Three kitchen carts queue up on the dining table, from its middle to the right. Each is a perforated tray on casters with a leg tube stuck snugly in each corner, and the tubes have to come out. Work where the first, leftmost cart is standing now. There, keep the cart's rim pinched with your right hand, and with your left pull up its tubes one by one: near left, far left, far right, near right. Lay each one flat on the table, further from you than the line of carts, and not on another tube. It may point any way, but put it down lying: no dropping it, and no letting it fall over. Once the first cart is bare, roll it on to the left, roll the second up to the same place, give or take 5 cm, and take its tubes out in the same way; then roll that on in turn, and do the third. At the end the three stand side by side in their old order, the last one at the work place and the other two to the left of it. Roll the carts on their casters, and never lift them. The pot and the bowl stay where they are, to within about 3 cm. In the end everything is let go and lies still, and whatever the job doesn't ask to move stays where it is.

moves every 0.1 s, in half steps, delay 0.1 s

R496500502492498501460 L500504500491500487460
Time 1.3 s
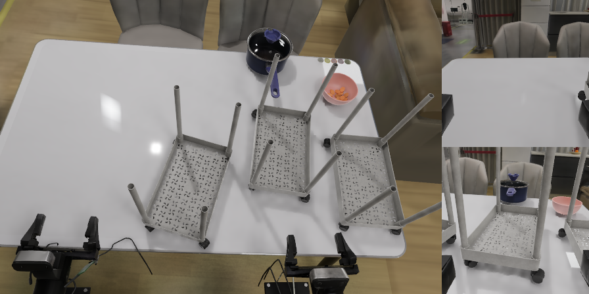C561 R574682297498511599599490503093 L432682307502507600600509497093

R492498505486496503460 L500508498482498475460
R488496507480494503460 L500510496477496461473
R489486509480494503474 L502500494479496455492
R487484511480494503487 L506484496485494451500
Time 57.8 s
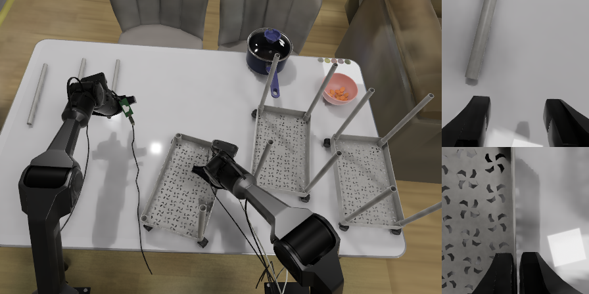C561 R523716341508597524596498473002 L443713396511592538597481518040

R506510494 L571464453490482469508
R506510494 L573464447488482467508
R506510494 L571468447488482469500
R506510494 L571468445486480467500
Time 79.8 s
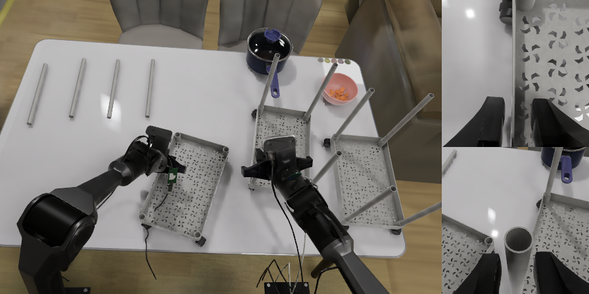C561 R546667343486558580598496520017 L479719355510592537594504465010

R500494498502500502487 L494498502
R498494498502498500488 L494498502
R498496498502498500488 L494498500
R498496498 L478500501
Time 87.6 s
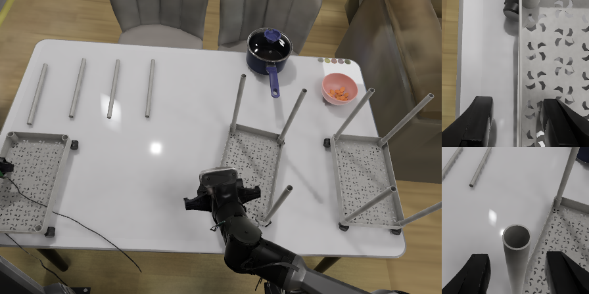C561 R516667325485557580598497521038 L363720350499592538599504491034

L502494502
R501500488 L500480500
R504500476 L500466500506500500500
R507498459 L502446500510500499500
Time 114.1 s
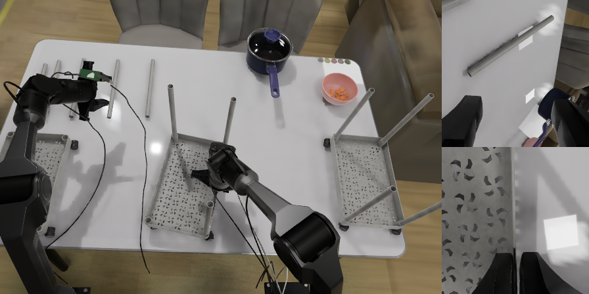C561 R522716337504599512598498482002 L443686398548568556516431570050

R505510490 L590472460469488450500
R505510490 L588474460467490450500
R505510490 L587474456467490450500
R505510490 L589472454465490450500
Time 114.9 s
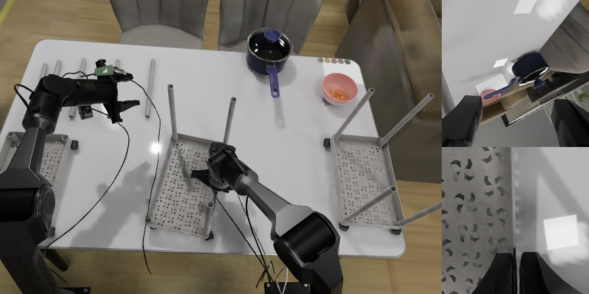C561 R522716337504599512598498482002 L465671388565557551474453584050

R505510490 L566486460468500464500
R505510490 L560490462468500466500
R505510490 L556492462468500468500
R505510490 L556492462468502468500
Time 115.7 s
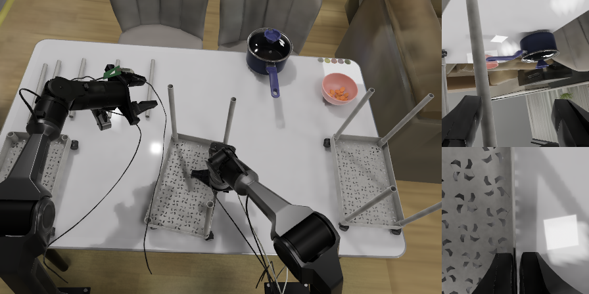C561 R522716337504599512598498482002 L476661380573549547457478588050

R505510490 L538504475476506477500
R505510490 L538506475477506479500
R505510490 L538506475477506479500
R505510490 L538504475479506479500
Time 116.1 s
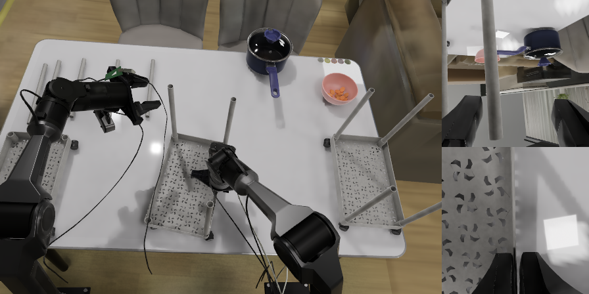C561 R522716337504599512598498482002 L478660379575548546455485588050

R505510490 L535508480481506481500
R505510490 L529510484483508485500
R505510490 L525512486483508487500
R505510490 L525514488485508487500
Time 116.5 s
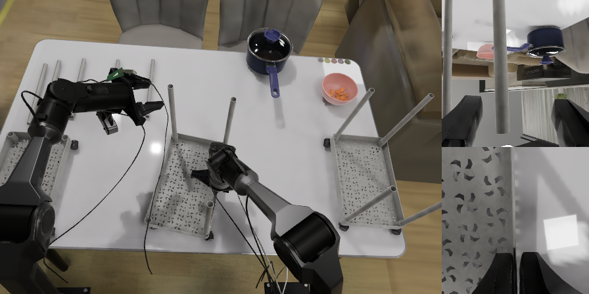C561 R522716337504599512598498482002 L480659377576546546454489588050

R505510490 L525514488485508487500
R505510490 L523514488487508489500
R505510490 L519514491487508491500
R505510490 L514514497490504495500
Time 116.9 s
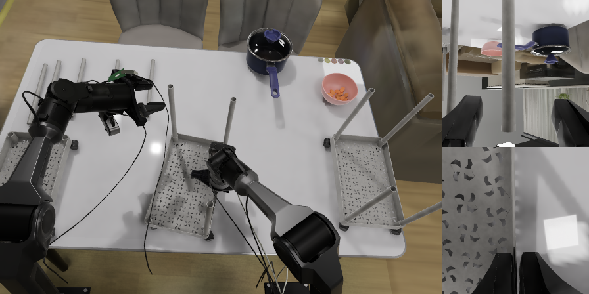C561 R522716337504599512598498482002 L481659376578545543455493589050

R505510490 L508510499494502496500
R505510490
R505510490
R505510490
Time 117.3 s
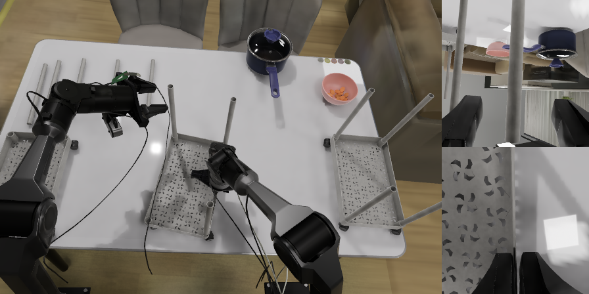C561 R522716337504599512598498482002 L483660376580545540456498590050

R505510490
R505510490
R505510490 L521498511
R505510490 L539498519
R505510490 L537498520
R505510490 L529502518500498502489
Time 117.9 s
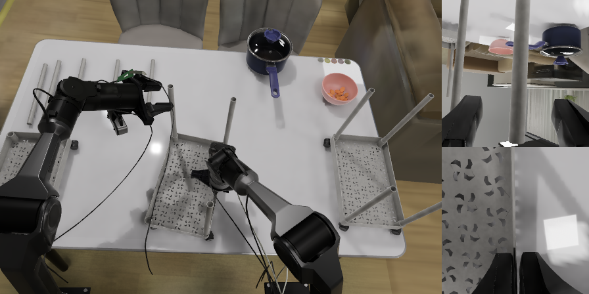C561 R522716337504599512598498481002 L487660377581544538458498591050

R505510490 L519502521502496502489
R505510490 L509500517502494502460
R505510490 L503500514502494502460
R505510490 L497498510504494502475
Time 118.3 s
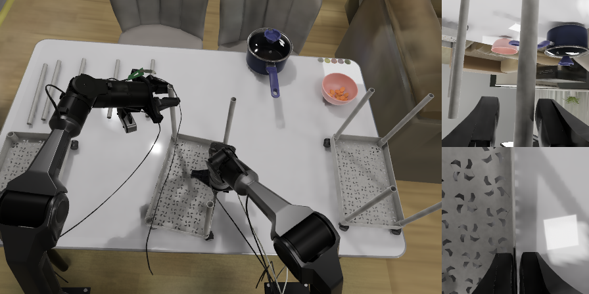C561 R522716337504599512598498481002 L491660379581544538458499591019

R505510490 L496498506502496502488
R505510490 L496498504502496502488
R505510490 L496498504502496502488
R505510490 L498490504
R505510490 L498482502
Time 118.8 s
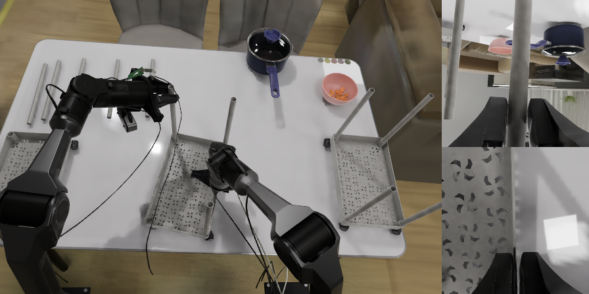C561 R522716337504599512598498481002 L491660379581544539457498590013

R505510490 L498472500
R505510490 L498460500
R505510492 L498452498
R507510491 L498444494
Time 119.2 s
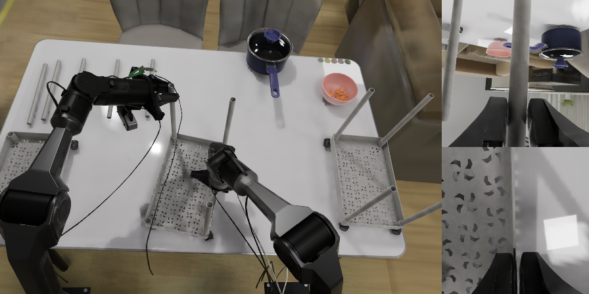C561 R521716336504599512598498482002 L491660380579547539456499590013

R509510491 L498448494506500496490
R507510491 L498466494
R507510491 L498482494
R507510491 L496486496
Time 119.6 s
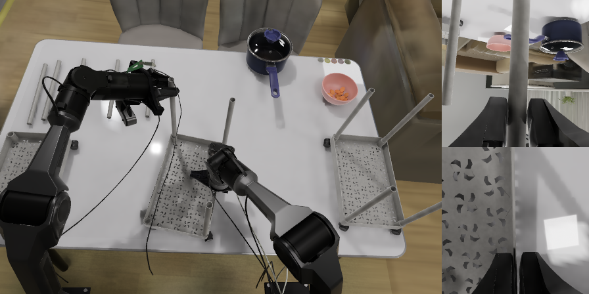C561 R521716336504599512598498482002 L491655380580546539457498590013

R509510491 L496486496
R509510491 L496486496
R509510491 L496488498
R509510491 L498492498
R507510491 L498496500
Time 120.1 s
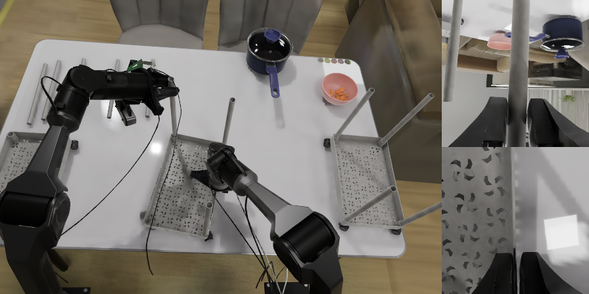C561 R521716336504599512598498482002 L491653380580545539457498590013

R507510491 L498498500
R507510491
R509510491
R509510491
R507510491
R507510491 L492496507511504511490
R509510491 L485490511524508523490
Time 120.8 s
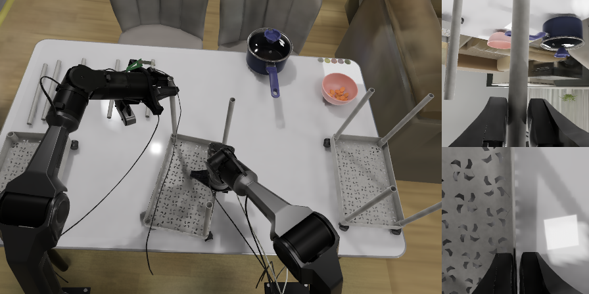C561 R521716336504599512598498482002 L491653379580545540457497590013

R509510491 L473496518532512532490
R507510491 L464514524535512538490
R507510491 L456532531533512540490
R509510491 L452542535531514540490
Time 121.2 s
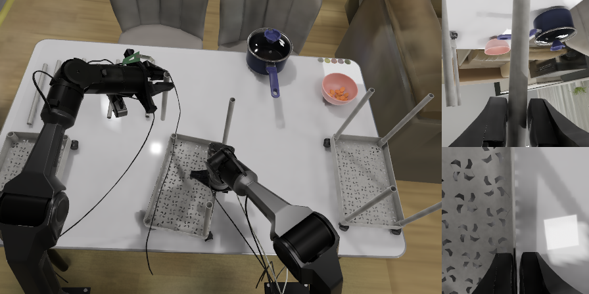C561 R521716336504599512598498482002 L488650381576549542466475591013

R509510491 L448550537529516542490
R509510491 L446554538529516542490
R507510491 L442558538529516544490
R507510491 L440558540529518544490
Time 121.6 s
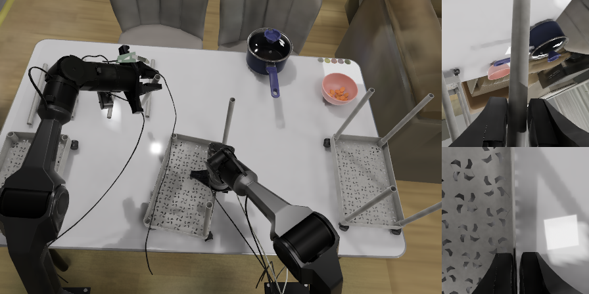C561 R521716336504599512598498482002 L480657385570557543482456588013

R509510491 L438560540527518546490
R509510491 L434562540527520546490
R509510491 L432564538525520546490
R507510491 L430564539525520548490
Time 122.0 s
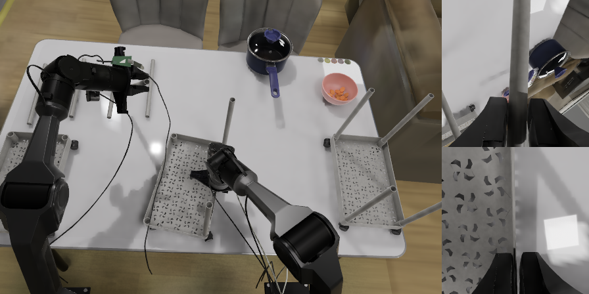C561 R521716336504599512598498482002 L471667389562565544503442582013

R507510491 L430564539523522549490
R507510491 L430564539523522549490
R509510491 L426562539523524549490
R509510491 L424562537521524551490
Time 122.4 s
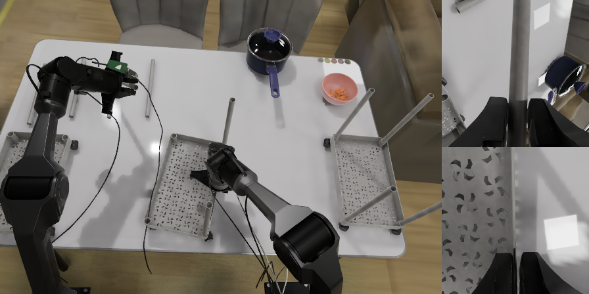C561 R521716336504599512598498482002 L461677394553573544527437573013

R509510491 L422558539521524551490
R509510491 L422556537521524551490
R507510491 L422556535521524551490
R507510491 L420554535521526553490
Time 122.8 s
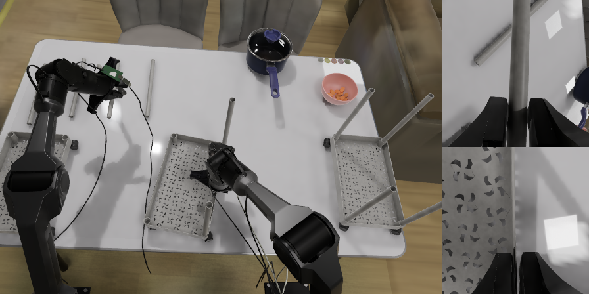C561 R521716336504599512598498482002 L451688398543579543551439561013

R507510491 L418550539521526553490
R507510491 L417546541522526555490
R509510491 L416542539522526555490
R509510491 L416540539520528555490
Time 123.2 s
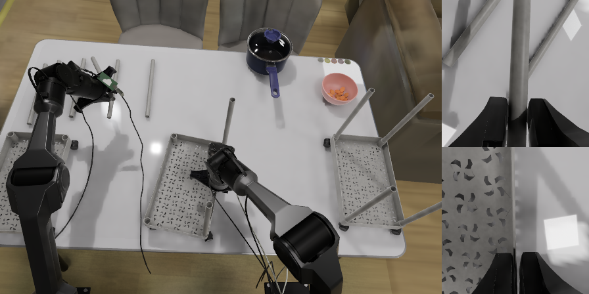C561 R521716336504599512598498482002 L440699401532585542572449547013

R509510491 L416538539520528555490
R507510491 L414534538520528555490
R507510491 L416532536518528555490
R507510491 L418526535519528553490
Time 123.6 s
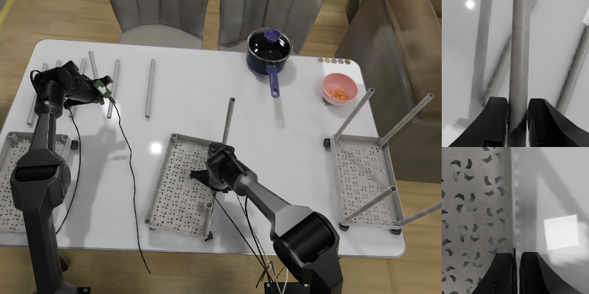C561 R521716336504599512598498482002 L429709405521588543588464530013

R509510491 L436510530517520541490
R509510491 L442504528515518539490
R509510491 L444500528515518539490
R509510491 L446498526515518539490
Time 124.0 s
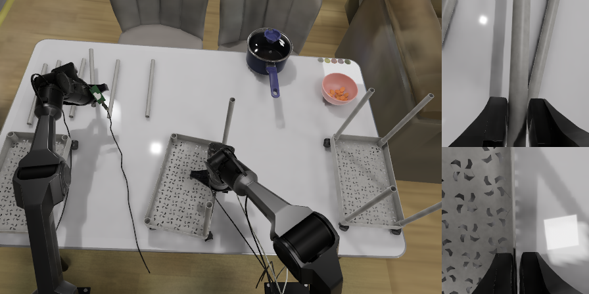C561 R521716336504599512598498482002 L422715408513589544596477517013

R507510491 L451494521514514533490
R507510491 L455490521514512531490
R509510491 L457488521514510531490
R509510491 L457490521512510531490
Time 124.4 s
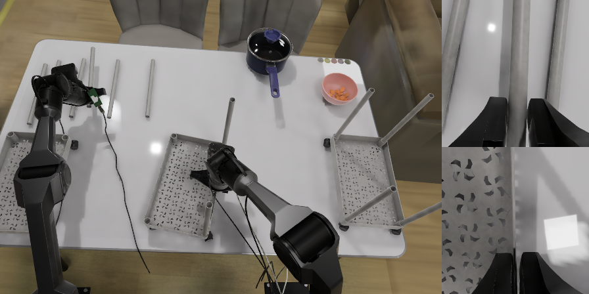C561 R521716336504599512598498482002 L417717409509589545599486508013

R509510491 L459490521510510529490
R507510491 L459490521512510529490
R507510491 L459486517510510529490
R507510491 L463482514510506525490
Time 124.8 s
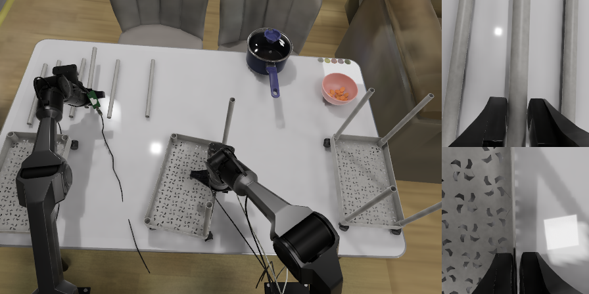C561 R521716336504599512598498482002 L415720410505589546600493502013

R509510491 L467478516511504521490
R509510491 L471476514511502519490
R507510491 L473474516511500517490
R507510491 L473472516511500517490
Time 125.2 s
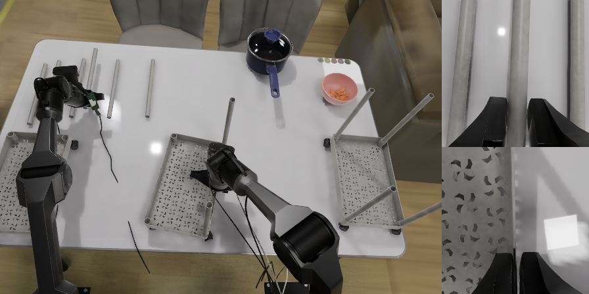C561 R521716336504599512598498482002 L414721410504589545600496499013

R509510491 L473470516511500517490
R509510491 L477474514509500515490
R509510491 L487480509507500510490
R507510491 L492486507504500506490
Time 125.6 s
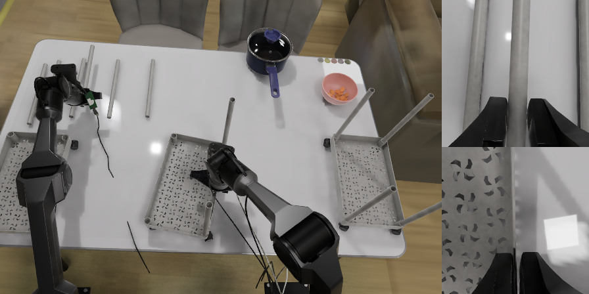C561 R521716336504599512598498482002 L411719411499588548600502499013

R507510491 L498490502
R509510491 L500492502
R509510491 L500496500
R509510491
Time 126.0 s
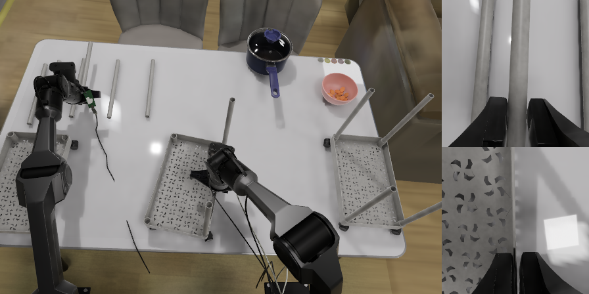C561 R521716336504599512598498482002 L410718412497587549600504499013

R507510491
R507510491
R507510491
R509510491
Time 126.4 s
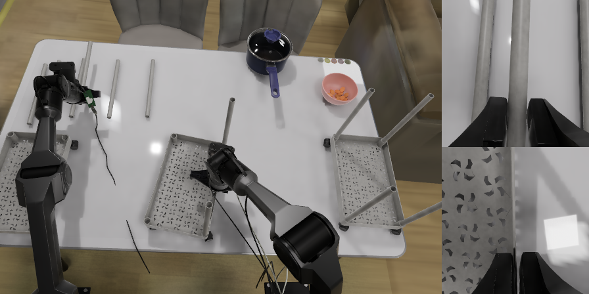C561 R521716336504599512598498482002 L410718412497587549600504499013

R509510491 L502526498496500498490
R509510491 L502548494492500499490
R507510491 L501564492490500497490
R507510491 L501576490486500497490
